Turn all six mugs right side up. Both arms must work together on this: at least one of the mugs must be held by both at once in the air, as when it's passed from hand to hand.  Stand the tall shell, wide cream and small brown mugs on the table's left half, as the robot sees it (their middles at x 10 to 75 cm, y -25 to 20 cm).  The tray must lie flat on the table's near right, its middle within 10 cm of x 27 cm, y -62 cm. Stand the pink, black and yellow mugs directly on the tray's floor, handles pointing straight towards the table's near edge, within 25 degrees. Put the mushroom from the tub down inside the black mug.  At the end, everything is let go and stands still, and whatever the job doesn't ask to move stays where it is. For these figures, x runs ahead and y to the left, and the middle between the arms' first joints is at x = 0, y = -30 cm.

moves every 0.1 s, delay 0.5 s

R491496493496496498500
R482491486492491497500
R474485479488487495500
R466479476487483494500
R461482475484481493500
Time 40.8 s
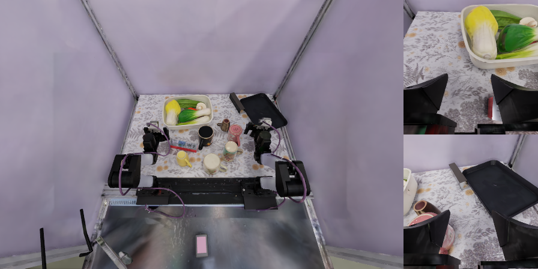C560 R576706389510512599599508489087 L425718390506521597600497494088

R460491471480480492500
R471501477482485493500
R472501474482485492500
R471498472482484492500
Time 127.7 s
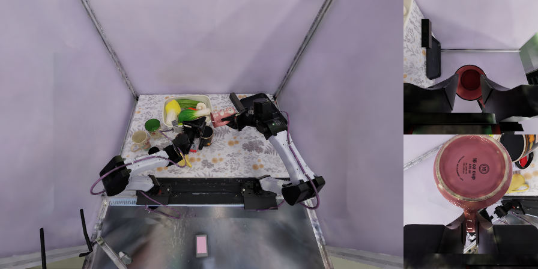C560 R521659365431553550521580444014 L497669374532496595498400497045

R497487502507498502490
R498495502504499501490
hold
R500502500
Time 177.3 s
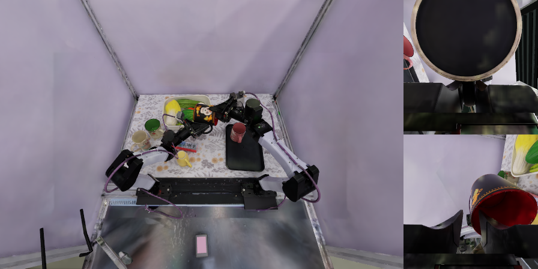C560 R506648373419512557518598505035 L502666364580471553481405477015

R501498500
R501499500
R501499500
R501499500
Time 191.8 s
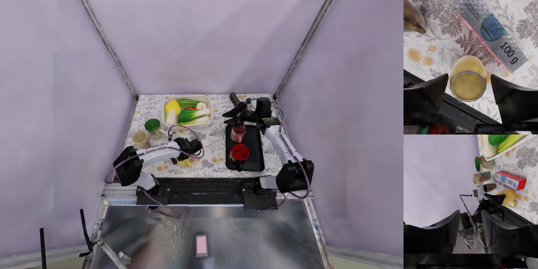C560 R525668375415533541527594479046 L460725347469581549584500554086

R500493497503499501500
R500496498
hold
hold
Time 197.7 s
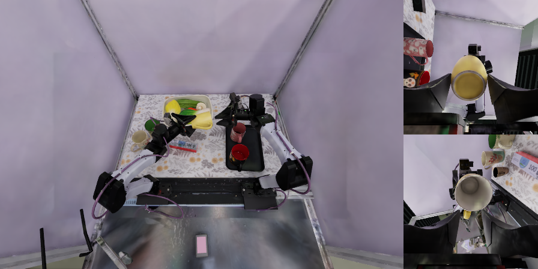C560 R513660367405524521523597490046 L486667371568499573489401509073

L499471492511502493490
L498475494510501494490
L497479495508500495490
L498484496507499496490
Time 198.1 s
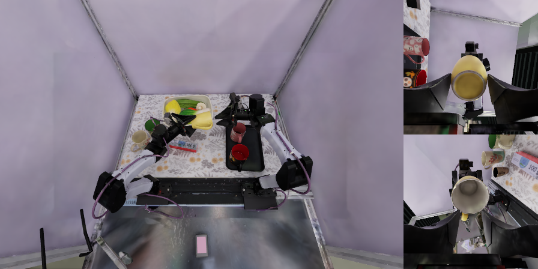C560 R513660367405524521523597490046 L487665370570496571486401507073

L498489498504499498490
L498495500
L498500502
L500502502
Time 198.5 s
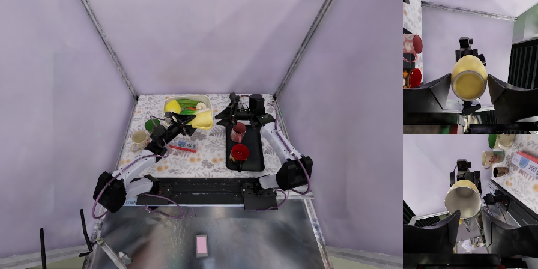C560 R513660367405524521523597490046 L487662368572490569483402504073

L500502502
L500502502
L500502502
L500502502
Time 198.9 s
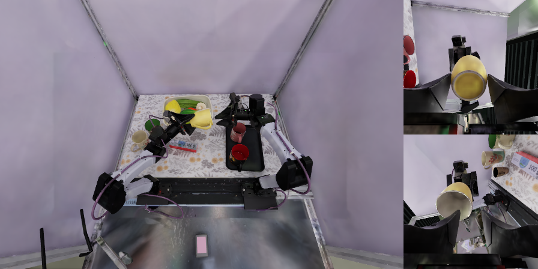C560 R513660367405524521523597490046 L487657367572483568479402498073

L500502502
L500502502
L500502502
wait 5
R491501497500500501500
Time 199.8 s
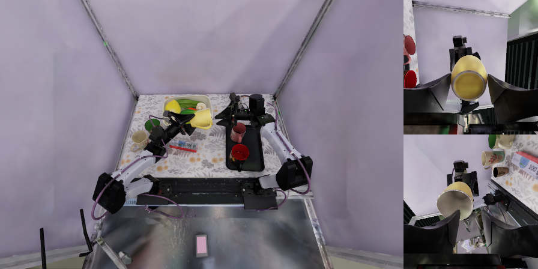C560 R513660367405524521523597490046 L487658367571484568480402499073

R484503495500500502500
R484504495
R485509498
R488511502498504500500
R488511502498504500500
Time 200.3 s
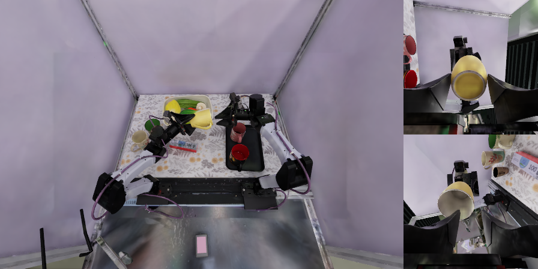C560 R513660367405524521523597490046 L487658367571485568480402499073

R489512502498504499500
R494512504498504499500
R495513505498504499500
R494515504498504498500
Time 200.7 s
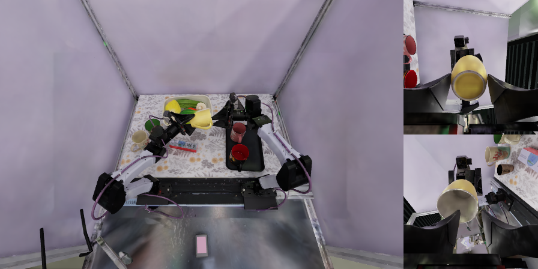C560 R508659365404521518520598492046 L487658367571485568480402499073

R492516503498504498500
R491516503498504498500
R495516505497504498500
R498515506497504498500
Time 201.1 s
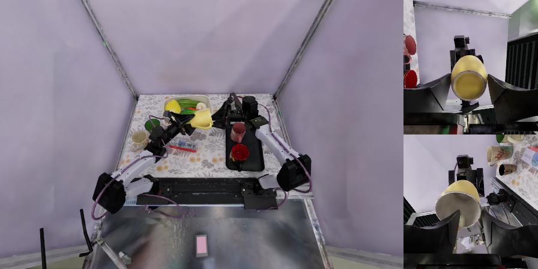C560 R505659364404520518519598492046 L487658367571485568480402499073

R500515506497504498500
R500515506497504498500
R500515505497504498460
R500515505497503498460
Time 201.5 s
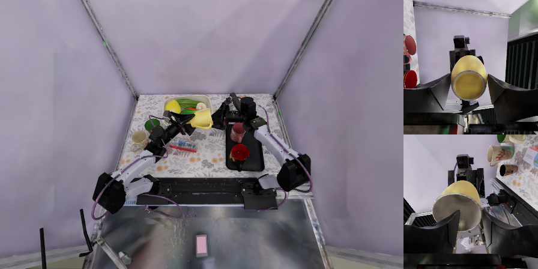C560 R502659363404520518519598493046 L487658367571485568480402499073

R500513504498503498467
R500504502501501499493 L501504499
R500503501502501499494 L501503499497501499490
R500501501503500499495 L500503499497501498490
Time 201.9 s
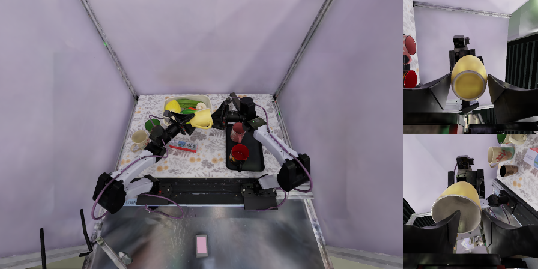C560 R502660364404520519519598492040 L487658367571485568480402499073

R500501501503500499495 L500503499497501498490
R500500500503500499495 L500502500497501498490
R500500500503500499495 L500502499497501498490
R500501500503500499495 L500502499497501498490
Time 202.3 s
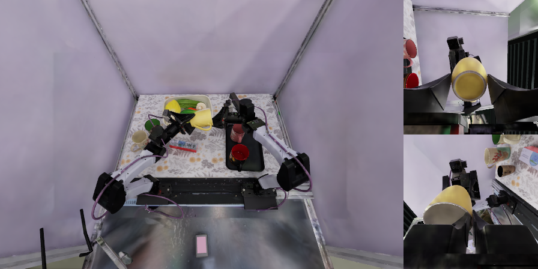C560 R502663365405522520520597486006 L487657368571483569482402495072

R500500500503500500495 L500502499497501498490
R500500500503499500495 L500502499497501498490
R500500500503499500495 L500501499498501498490
R500500500503500500495
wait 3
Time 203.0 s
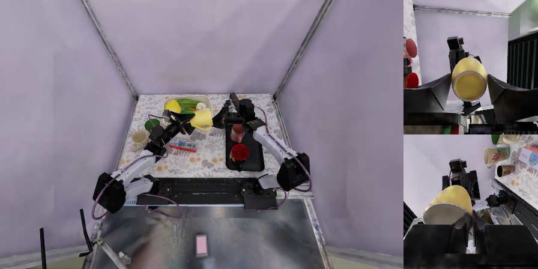C560 R502663365405523520520597486006 L487657368571484569482402496072

R500497501
R500497501
R500497501
R500494500 L501503500501500502516
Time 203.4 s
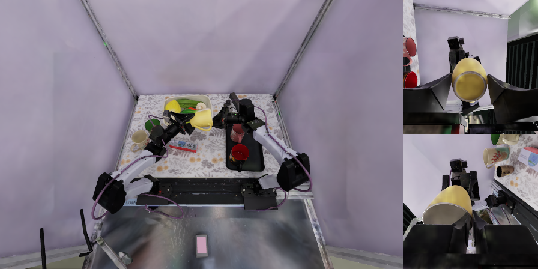C560 R502664364405523520520597487006 L487658368571484569480402498071

R500492499500500502496 L502508501500500504516
R500490498 L502511502499500505516
R501488497496500503496 L503518503500499509500
R501489496493500503496 L492522493501499511500
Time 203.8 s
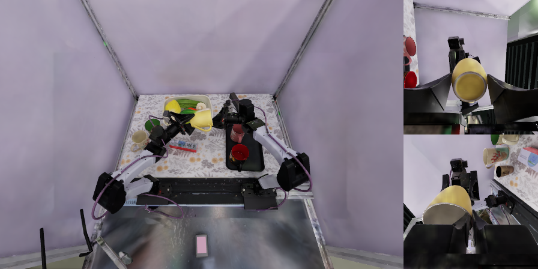C560 R502664364405523520521597488006 L487658368570485569480402499071

R501489496492500503496 L481525483502499511500
R501489496491500503496 L471528473502499512500
R502489496491500503496 L477527480501498512500
R517492496490499501496 L487535498500498519500
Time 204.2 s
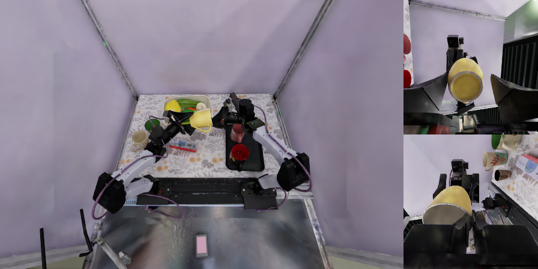C560 R502664365405522522521598496006 L486656368570483569475403501086

R532495497490499497496 L497548517499498525500
R538496495491498496496 L499557526498498529500
R544497494493498493496 L503558534500498534500
R543495488495496491496 L506552536503499536500
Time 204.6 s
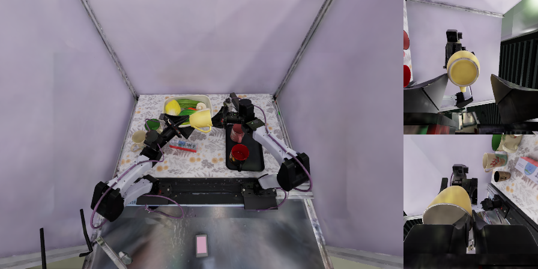C560 R501664365405522523522598498006 L480655361571479567473404499087

R530490483495494494496 L505539528505500531500
R530495481493494493496 L504540528506500531500
R533501482492494492496 L502544528506500533500
R531501483490495493496 L502543528505500531500
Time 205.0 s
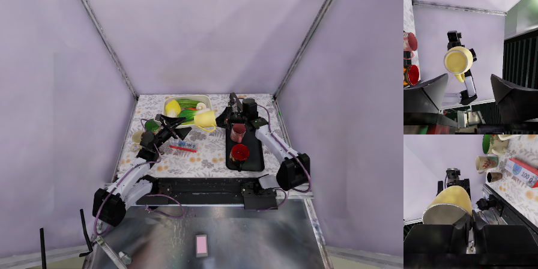C560 R509668368408529526528596494006 L477660363572485567481402498087

R535504486490497492496 L501544529504500532460
R536508485490498490496 L500546528504500532460
R537509486490499490496 L500545528504500532464
R540510488490500488496 L499546529504500532492
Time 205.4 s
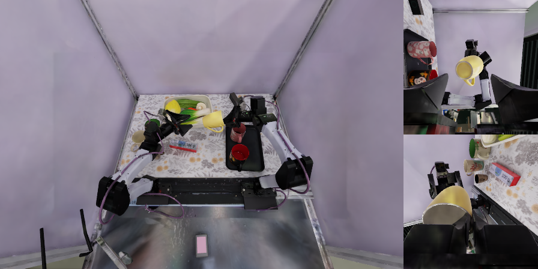C560 R520670369412540527541591499006 L480666371575496566499400496087

R540511487490500488496 L497547529504500533495
R539510487490501488496 L497546528505500533500
R539510486490501488496 L497546528505501533500
R539510486491502488496 L496546527505501533500
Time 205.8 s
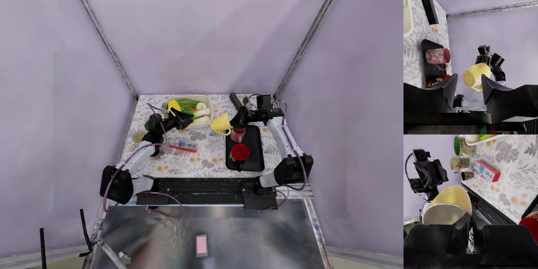C560 R531674369418552526554584502006 L482671380575507566516402492047

R538509486491503488496 L496546527504501533500
R539510486491503488496 L495546527504501534500
R539510487491504488496 L496546525504502534500
R538510488492504489496 L496546524503502534500
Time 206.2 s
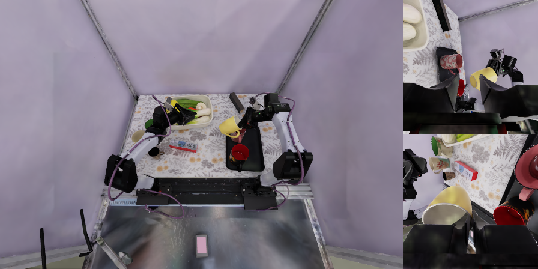C560 R545680370430566527569572504006 L483676388573517566532406487041

R538510488492505489496 L495547523503503534500
R538510488492505489496 L494547523503503535500
R537511488492505489496 L494546522503503535500
R536515488493505487496 L494547525503503537500
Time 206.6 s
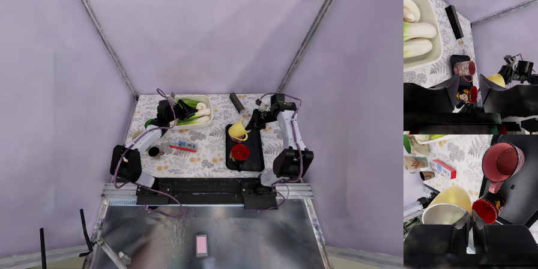C560 R558686370443578528582557506006 L484680398569525568548414484041

R534520488494506484496 L494549528503503539500
R523516489494506489496 L491545521502504535500
R517521488495507487496 L489548521501504537500
R513521490498507485496 L488549523501504539500
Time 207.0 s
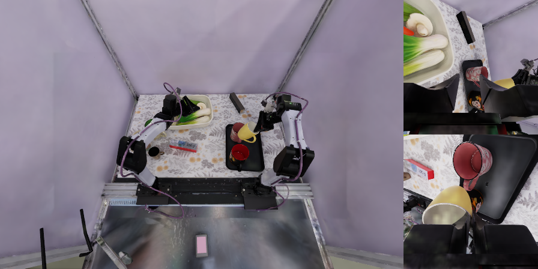C560 R572691370459586530591541508006 L486685407564534569562424480041

R507516490498508489496 L489541517501504534500
R505520492499507488496 L489544518501504536500
R506523496501507487496 L487547517500504537500
R505522495501508489496 L487540516500504534500
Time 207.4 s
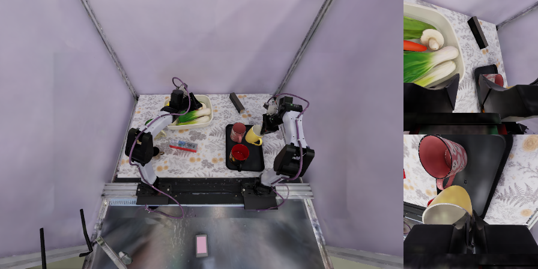C560 R581697370474592529597524509006 L489690417557540571574437477041

R503520494500509493496 L487541515499505535500
R501514497501509498496 L485542510498505534500
R500513497501509500496 L485538511498505534500
R497511495500509502496 L485537507498505532500
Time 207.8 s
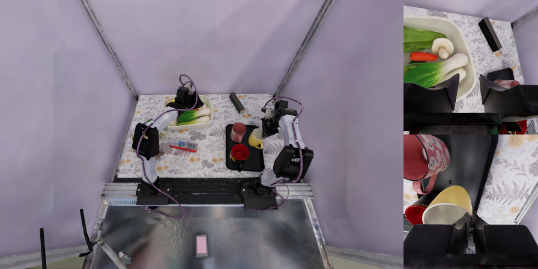C560 R586706370491595529599506510006 L490696426549548573584453474041

R495505494500509503496 L484537503496505530500
R494500494499508504496 L483535499496505528500
R494497493499508505496 L483532498495505527500
R494497492498508505496 L483531497495505526500
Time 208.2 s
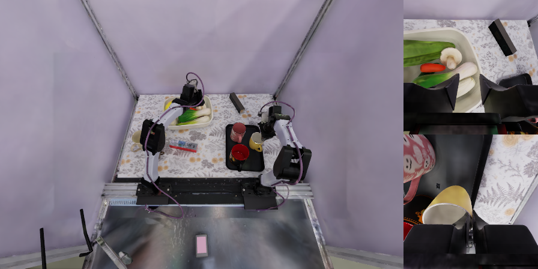C560 R588715369502595530599495511006 L492700435541551576591467473041

R494497491498508505496 L484530497495505525500
R493497490497509505496 L485531496495505525500
R494497490497508505496 L485531494494505524500
R494497491497507505496 L485530492494505523500
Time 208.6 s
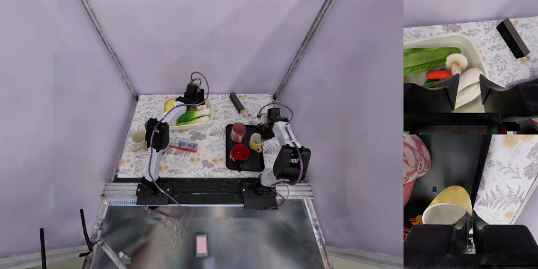C560 R589718370504595531599493511006 L492703440535553577594478473041

R495498493498505504496 L484528489494505521500
R496499496499503503496 L483526488494505520500
R498499499 L483525488494505520500
L484525488494505519500
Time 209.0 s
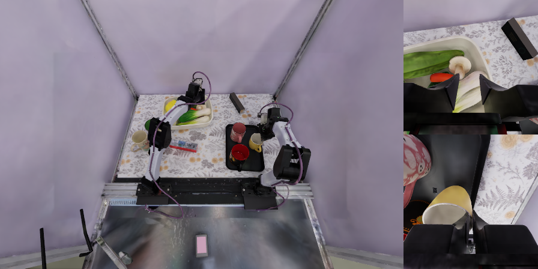C560 R588717370504595531599493509006 L492704443531554578595484473041

L484525488494505519500
L486524488494506518500
R501499502 L488522489494506516500
R501499502 L491518490494505513500
